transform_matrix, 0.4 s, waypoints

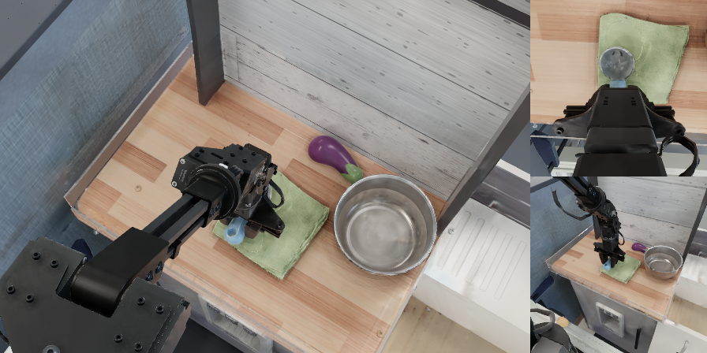R 283 56 42, -1 5 -100, 6 -100 -5, 21. Camera 80 -108 778, 33 21 -92, 54 -84 0
matrix: 0.998 0.059 -0.009 0.283 0.060 -0.997 0.046 0.056 -0.006 -0.046 -0.999 0.042; gripper: 0.021

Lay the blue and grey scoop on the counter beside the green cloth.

matrix: 0.917 -0.397 0.027 0.260 -0.398 -0.914 0.075 0.004 -0.006 -0.080 -0.997 0.039; gripper: 0.000
